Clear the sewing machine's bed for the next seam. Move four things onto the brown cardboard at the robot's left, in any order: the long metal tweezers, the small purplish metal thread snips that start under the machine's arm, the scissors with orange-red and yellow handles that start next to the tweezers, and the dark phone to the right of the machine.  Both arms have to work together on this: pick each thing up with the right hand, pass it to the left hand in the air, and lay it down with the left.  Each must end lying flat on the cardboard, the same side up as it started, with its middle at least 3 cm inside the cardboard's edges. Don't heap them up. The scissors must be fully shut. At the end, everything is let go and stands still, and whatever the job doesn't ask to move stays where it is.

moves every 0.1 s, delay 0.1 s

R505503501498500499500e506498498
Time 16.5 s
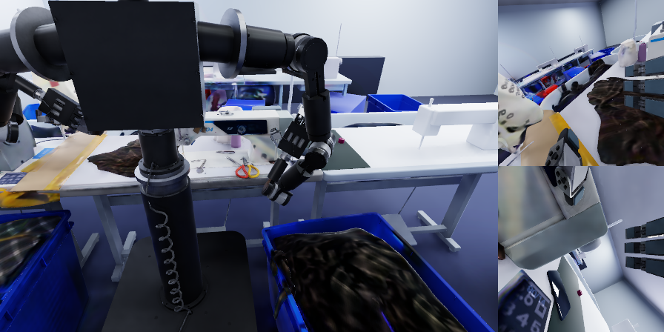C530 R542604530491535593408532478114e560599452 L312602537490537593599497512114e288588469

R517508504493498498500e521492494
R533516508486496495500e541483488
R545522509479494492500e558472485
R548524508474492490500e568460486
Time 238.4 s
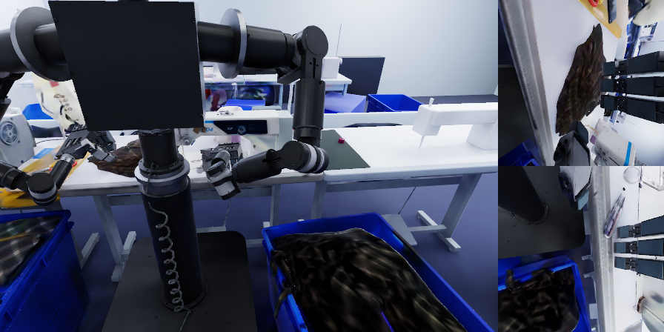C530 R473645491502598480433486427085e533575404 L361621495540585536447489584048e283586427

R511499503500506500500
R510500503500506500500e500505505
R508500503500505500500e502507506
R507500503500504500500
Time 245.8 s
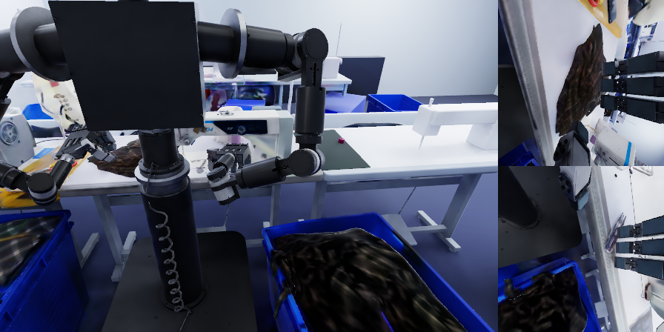C530 R479645491495599486425487435085e539584413 L361621495540585536447489584048e283586427

R509501502500505500500
R509500502500504500500
R507500502499503500500
R506501502499503500500
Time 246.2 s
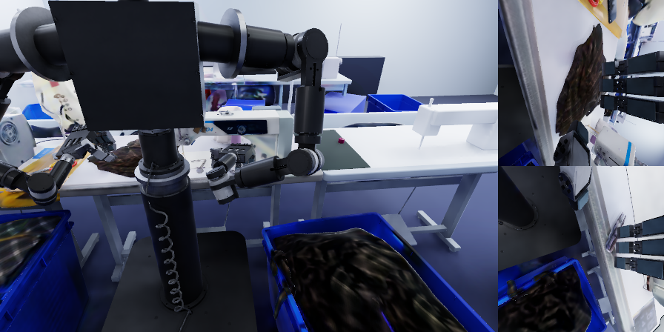C530 R482645493493599486421486440085e538584412 L361621495540585536447489584048e283586427

R505501501500503500500
R505501501500503500500
R505501501500503500500e500504505
R505500501500503500500e501504505
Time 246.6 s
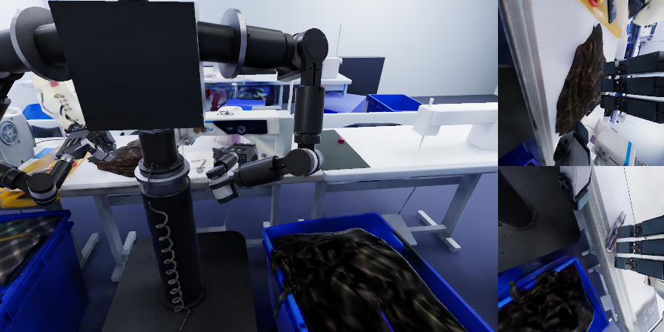C530 R484645493492599486418486444085e537584412 L361621495540585536447489584048e283586427

R504500501
R504501501500502500500
R504501501
R503501501500501499500
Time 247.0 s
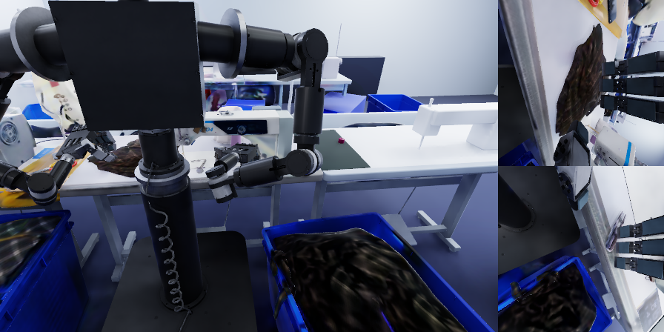C530 R486645493492599487417486447085e537585413 L361621495540585536447489584048e283586427

R503501501500501499500
R503500500499502500500
R503500500
R502501500
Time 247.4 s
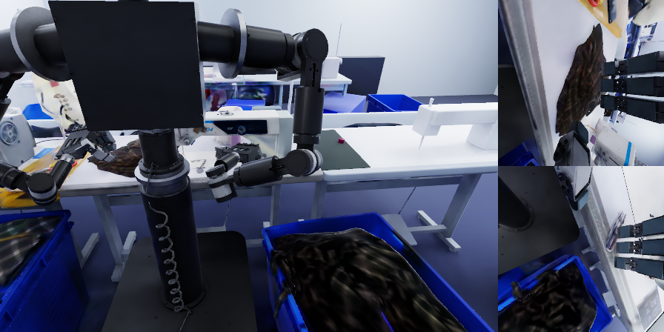C530 R487645494492599487416486448085e537585413 L361621495540585536447489584048e283586427

R502501501500501500500
R503500501e500504505
R503500500500502500500e501504505
R503501501
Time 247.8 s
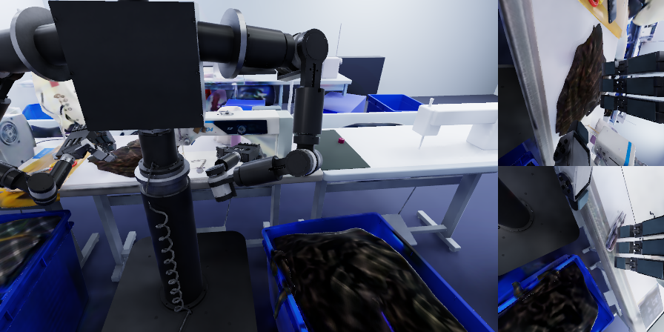C530 R488645494491599486415486450085e537585414 L361621495540585536447489584048e283586427

R502501501
R502501500500501500500
hold
hold
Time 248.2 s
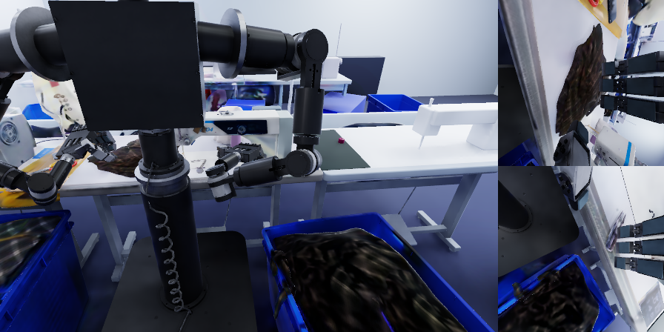C530 R489645494491599487414486451085e537586415 L361621495540585536447489584048e283586427

hold
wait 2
R504500500499502499500
R507501500499504498500
R510501500499507499500
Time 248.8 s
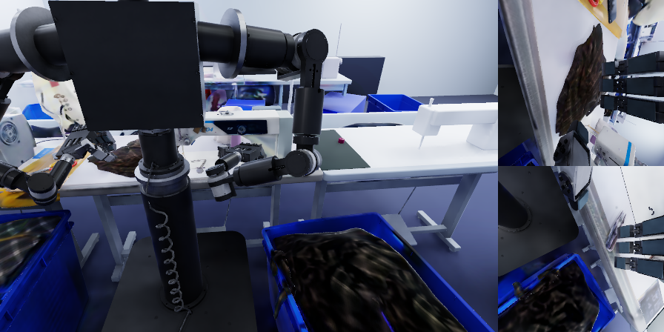C530 R490646495492599487413487453085e537586415 L361621495540585536447489584048e283586427

R513501500499509499500
R512501500499508498500
R512500500499508498500
R513500501500509499500
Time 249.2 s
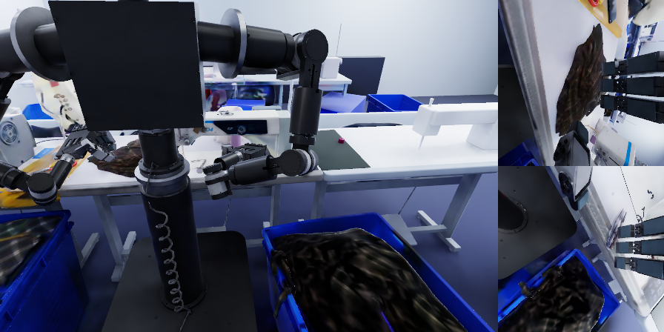C530 R495646495493599487408488464085e533586415 L361621495540585536447489584048e283586427

R512501501500509499500e494505508
R510501501499508499500e495506509
R509500502499507500500
R508500502500506500500
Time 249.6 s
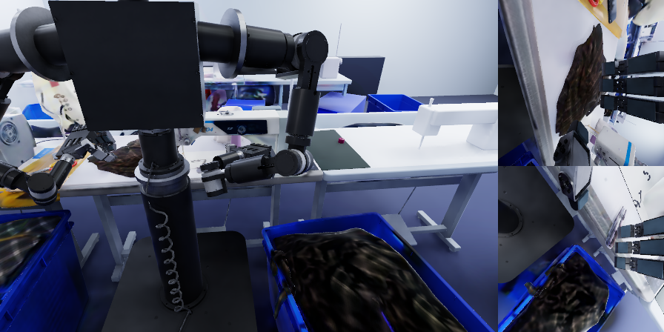C530 R500646495492599487404489475085e530587417 L361621495540585536447489584048e283586427

R508501502500506500500
R507500502499505500500
R507500502499504500500
R506500502500504500500e500506508
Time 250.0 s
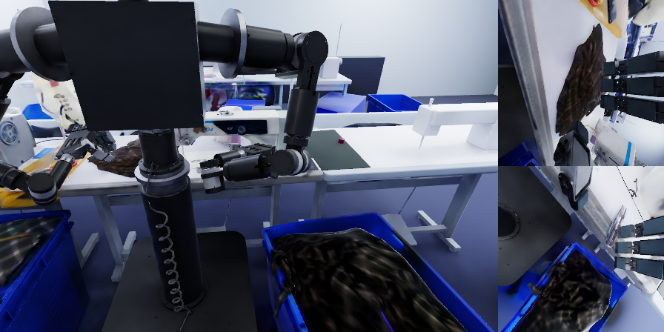C530 R503646496491599487402489483085e528588418 L361621495540585536447489584048e283586427

R505500501500504499500e500507510
R503500501
R503500501500502500500
R503501501500503500500
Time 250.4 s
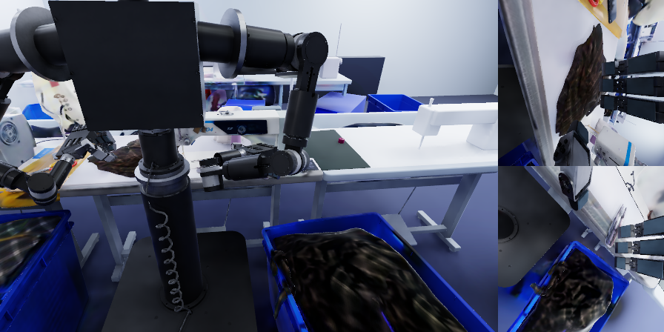C530 R505646497491599487401490488085e528589420 L361621495540585536447489584048e283586427

R503501501
R503500501500502500500
R503500501500503500500e501505507
R503500501e502506509
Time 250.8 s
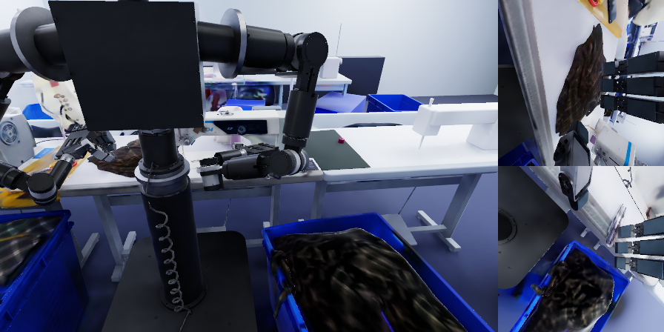C530 R507646497491599488401490492085e527589421 L361621495540585536447489584048e283586427

R503500501500502500500
R503500501
R502500501499501500500
R502500501499502500500
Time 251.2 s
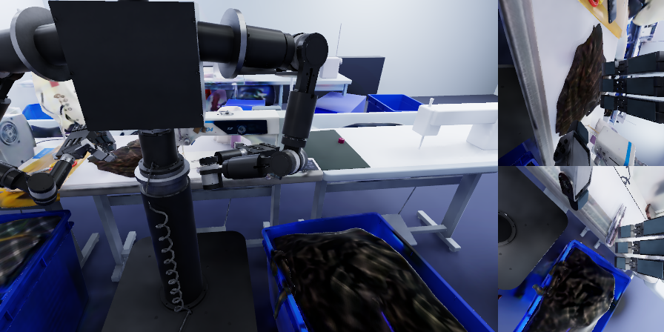C530 R508646497491599487401490494085e527591423 L361621495540585536447489584048e283586427

R502500501
R502501501500501500500e502504506
R502501501500502500500e502505508
R503500501
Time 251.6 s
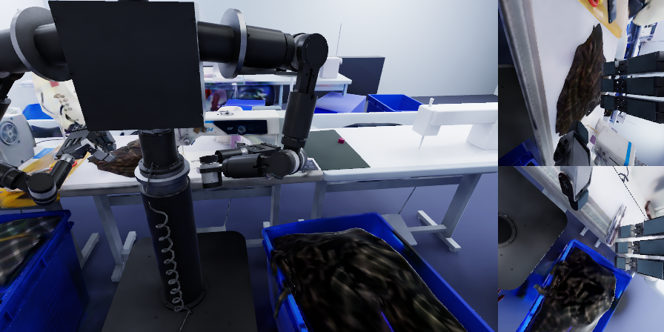C530 R509646498490599488401489497085e527592424 L361621495540585536447489584048e283586427

R502500500500501500500
R502500500500502500500
hold
hold
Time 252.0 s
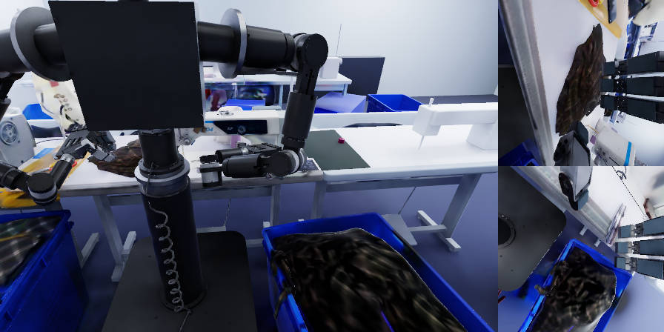C530 R510646498490599488401490499085e527592426 L361621495540585536447489584048e283586427

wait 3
R500496500
R501492500
R499493502
R497496503500499499500
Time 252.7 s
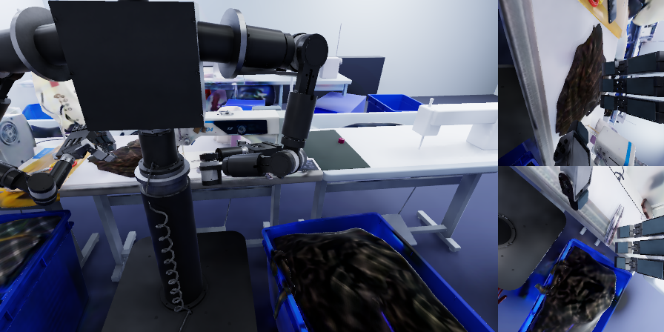C530 R510644498490599487401490499085e527592426 L361621495540585536447489584048e283586427

R497497503
R497498503
R498498503500499500500e503504507
R498498503e504505507
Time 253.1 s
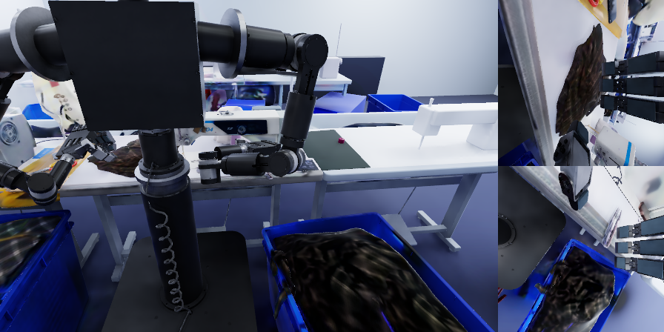C530 R509643499491599487400491498085e526593426 L361621495540585536447489584048e283586427

R498499503
R498500502
R498500502
R498500502500499500500
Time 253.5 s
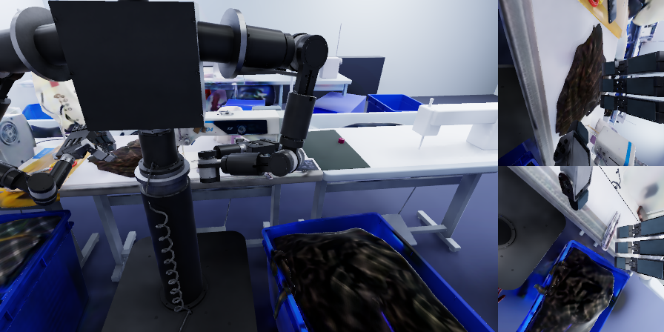C530 R508643500491599487400491498085e527594428 L361621495540585536447489584048e283586427

R498500502
R498500501
R498500502
R498500502e502504507
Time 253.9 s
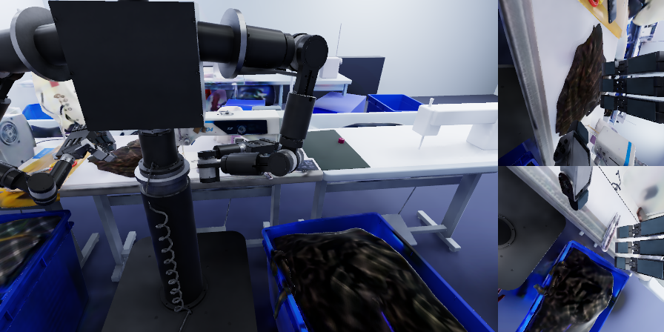C530 R507643501491599487400491497085e526594429 L361621495540585536447489584048e283586427

R498500502e503504508
R499500502
R499499502500499500500
R499499501
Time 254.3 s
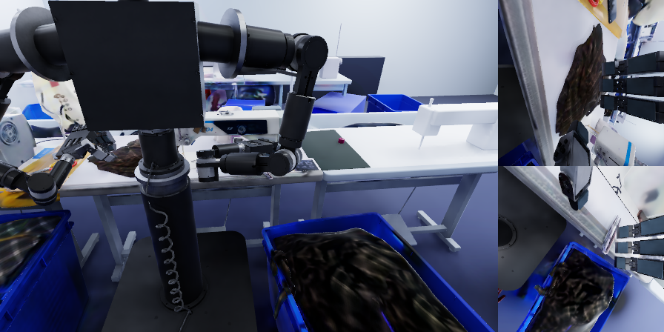C530 R506643502491599487400491497085e526595431 L361621495540585536447489584048e283586427

R499500501
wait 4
R499503500
R499505499
R499503499
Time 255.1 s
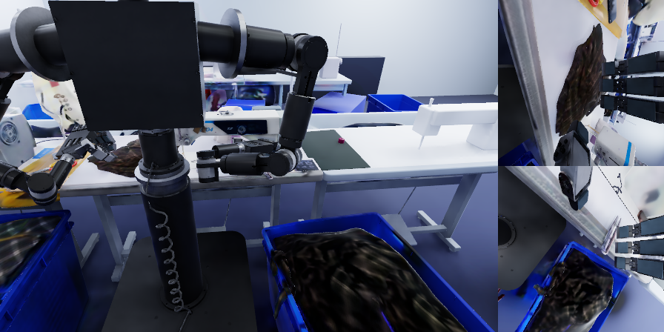C530 R506643502492599487400491496085e526595431 L361621495540585536447489584048e283586427

R499503500
R500505500
R500505500
R500504499
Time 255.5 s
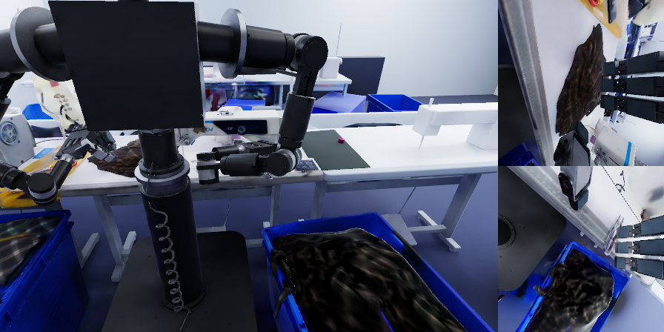C530 R506645502492599487400491496085e526595432 L361621495540585536447489584048e283586427

R501502498500502500500
R502501497499503500500e498502506
R502500497e499503506
R502501498499502500500
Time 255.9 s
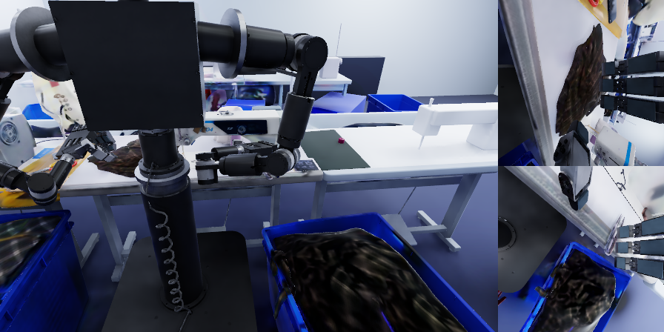C530 R506645501490599487400490499086e525595433 L361621495540585536447489584048e283586427

R502501498500503499500
R501500497500503499500
R501500497499503500500
R502500498
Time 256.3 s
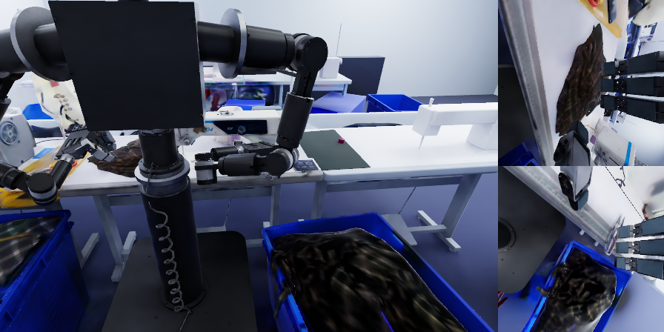C530 R507645500491599487400491503086e524596433 L361621495540585536447489584048e283586427

R502500498500502500500
R502501498
R502501498499502499500e500503506
R501500498499502499500e499503507
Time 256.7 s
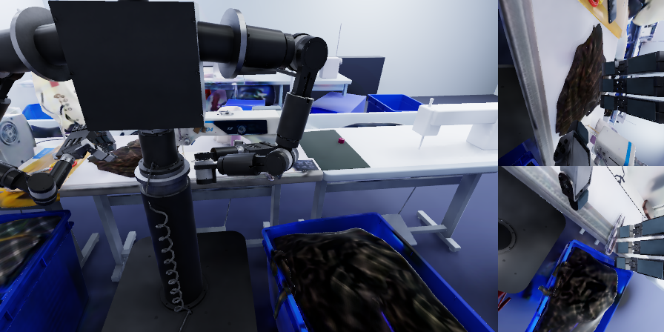C530 R507645500491599487401491505086e524595433 L361621495540585536447489584048e283586427

R501500498499502500500
hold
R502501499500502500500
R502501498499503500500
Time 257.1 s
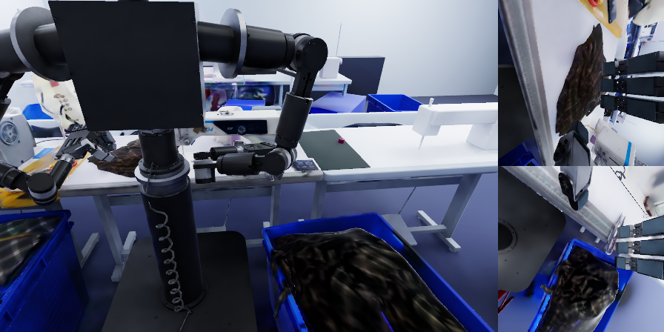C530 R508646499491599487401492507086e523596435 L361621495540585536447489584048e283586427

R502500498
hold
hold
Re500502505
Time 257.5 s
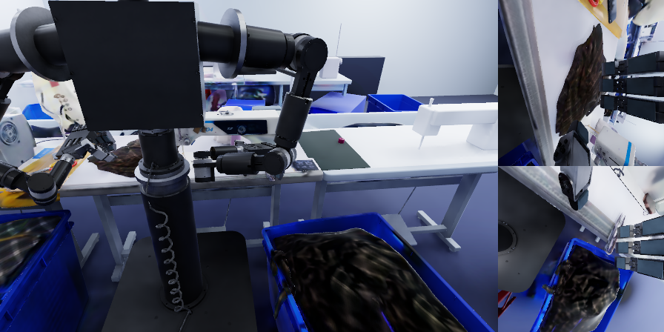C530 R508646499490599487401492510086e523596435 L361621495540585536447489584048e283586427

Re500502505
hold
hold
hold
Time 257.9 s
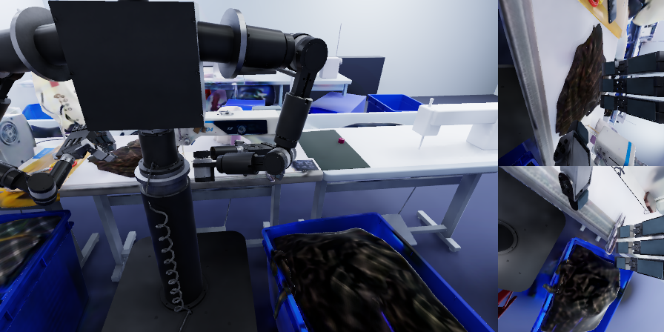C530 R508645499490599486401492510086e523596436 L361621495540585536447489584048e283586427

hold
R500500499500503499500
R501501499500505499500
R500497500
R500493500
R500489500
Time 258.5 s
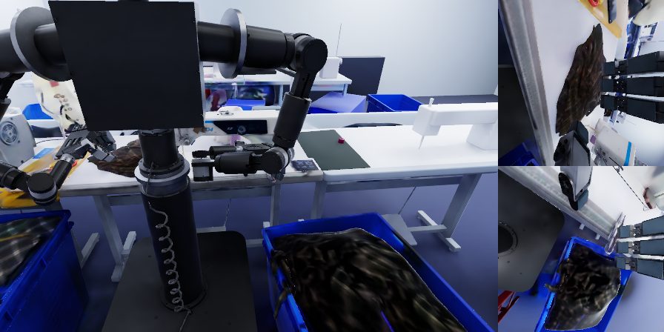C530 R509645498491599486401493514086e521596437 L361621495540585536447489584048e283586427

R500487500
R500485501500500500487
R500484500500500500487
R500484500501500501490
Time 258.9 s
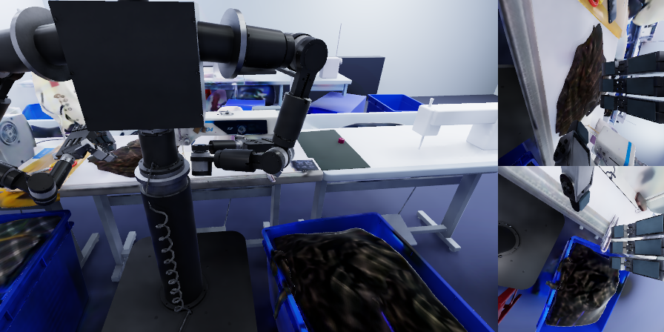C530 R509639498491598485401493514072e521596437 L361621495540585536447489584048e283586427

R500486501501500500487
R500489501500500500494
R499490500500500500491
R499494500
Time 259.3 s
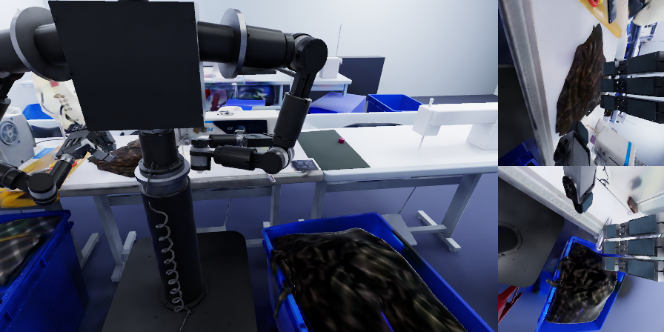C530 R509634498491599485401493514052e521596437 L361621495540585536447489584048e283586427

hold
hold
hold
R502501500501500500500e502500499
R505503501504500499500e505500496
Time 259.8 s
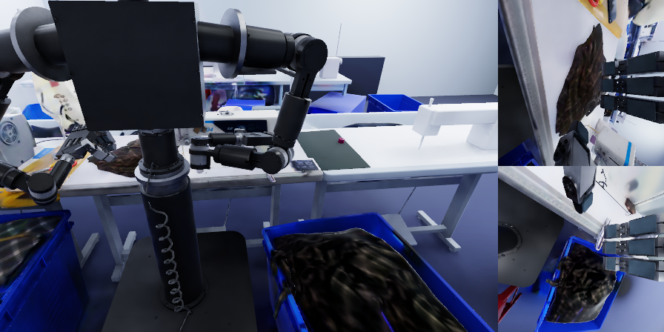C530 R509633498491599486401493514051e521596436 L361621495540585536447489584048e283586427

R510506503507499497500e509500494
R515508503509498495500e513499492
R518510503512497494500e515498489
R519511502514495494500e517497488
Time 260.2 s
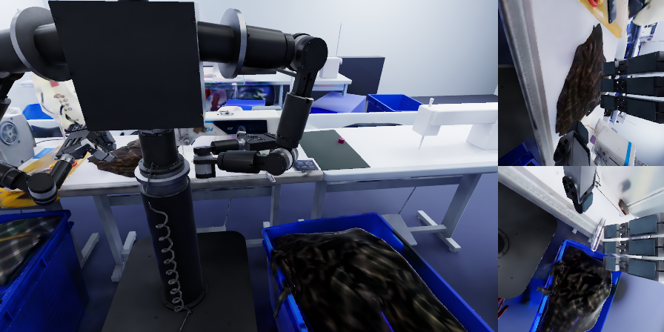C530 R513636500495600498401495512051e525596434 L361621495540585536447489584048e283586427

R520511500514493493500e519497487
R518510499513491494500e519496487
R517511497513489495500e520495486
R515511494512488496500e520494487
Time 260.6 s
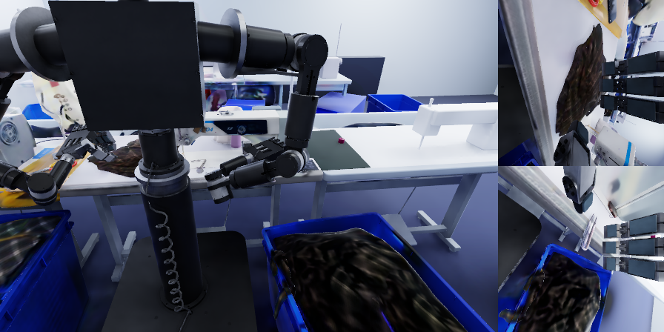C530 R520640500502598520400502500051e533594428 L361621495540585536447489584048e283586427

R513511492509488497500e519494488
R510510491507488498500e516494490
R507508491505490499500e514495492
R505506493503493499500e510496494
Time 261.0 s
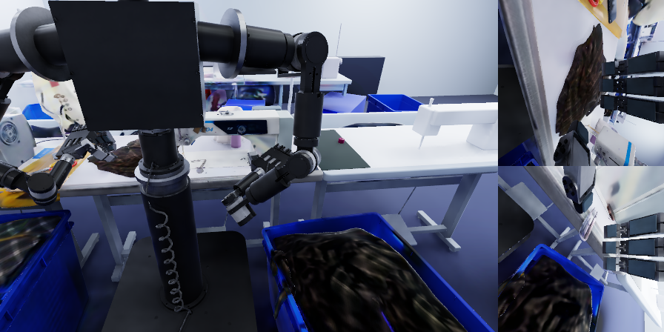C530 R525644497500594534402506483051e540592424 L361621495540585536447489584048e283586427

R503504495502495500500e506497496
R501501498e503499498
hold
hold
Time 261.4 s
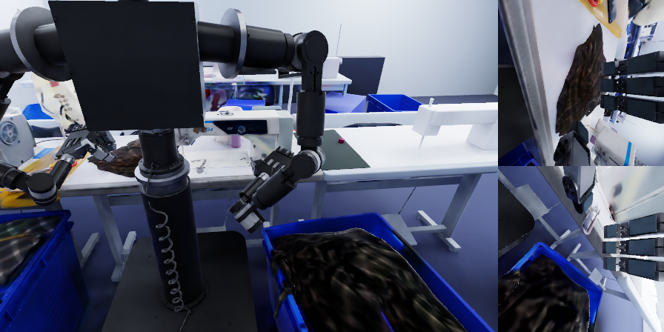C530 R526645495498593536403506477051e543591422 L361621495540585536447489584048e283586427

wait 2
R502503500500501500495
R503505500500502500495
R504505499
R503505500
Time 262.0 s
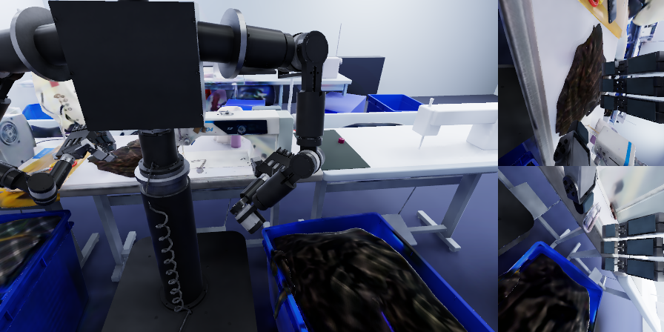C530 R527647495498593536403507478046e542591422 L361621495540585536447489584048e283586427

R502503500500501500500
R501503500500501500493
R501503500500501500493
R501503501
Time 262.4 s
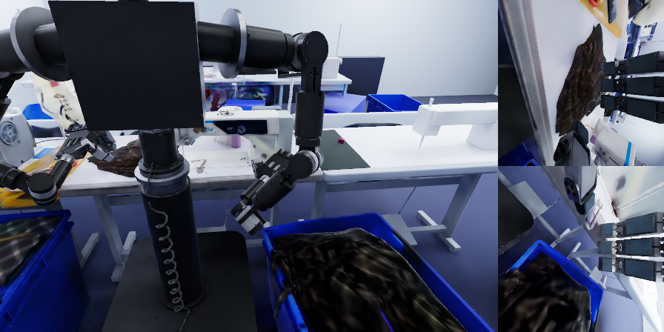C530 R528648495499593536402507479037e541592423 L361621495540585536447489584048e283586427

R501503501
R501503500
R501503500
R501502500
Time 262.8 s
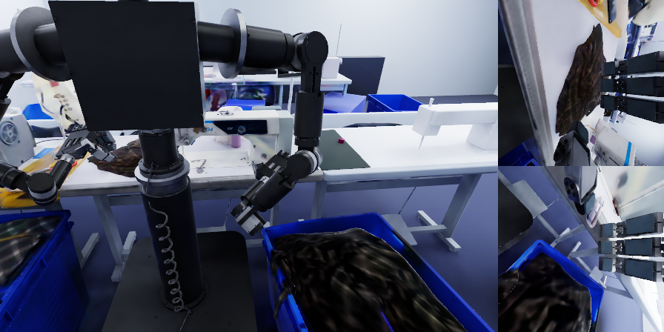C530 R528650495499593536402507479038e540592424 L361621495540585536447489584048e283586427

R500502500
R500502500
R500502500
R501502500
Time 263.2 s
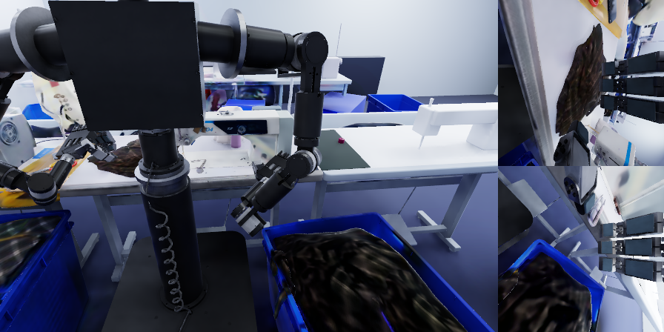C530 R528650495499593536402507479038e540592424 L361621495540585536447489584048e283586427

R501502500
R500502500
R500502500
R500502500500501500493
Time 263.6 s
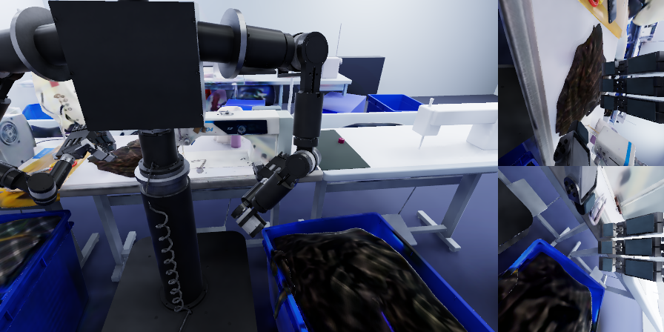C530 R529651495499593536402507480038e539592424 L361621495540585536447489584048e283586427

R500502500500501500493
R500502501
R501502500
hold
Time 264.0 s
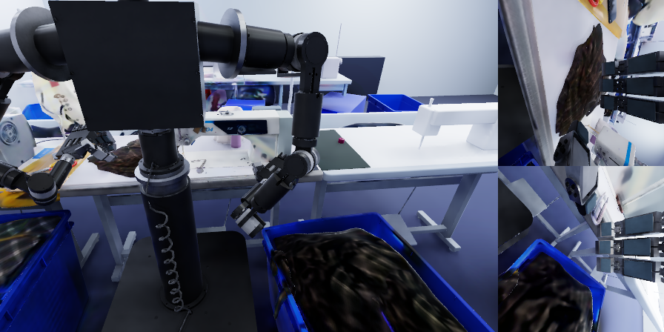C530 R529652496499593536402507480030e538593425 L361621495540585536447489584048e283586427

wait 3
R500500501
R500499502
hold
R500499501500500500496
hold
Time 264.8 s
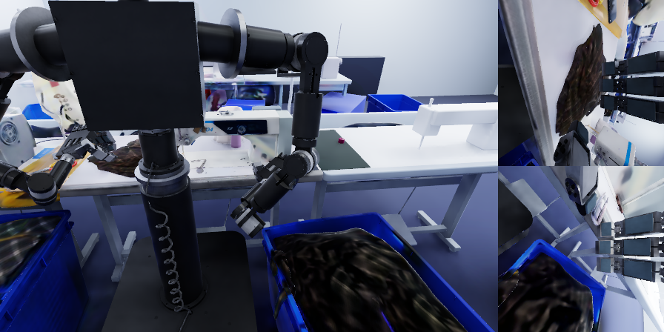C530 R529652496499593536402506480028e538593425 L361621495540585536447489584048e283586427

R500500501500500500496
R500500501500500500495
hold
hold
